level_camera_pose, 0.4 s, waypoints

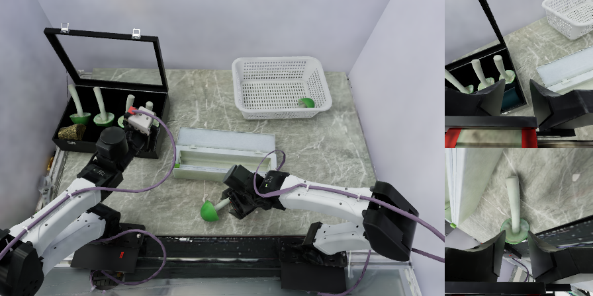R 42 864 301, -23 92 30, 54 38 -75, 42. L -201 752 505, 35 20 91, 90 19 -39, 48. Camera 939, 2 87 50, 100 -2 0
R511716325477592530554538425042 L450688376535520591590519461048

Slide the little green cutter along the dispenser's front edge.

R514703329466589530566545440042 L457688370565532569566521428049
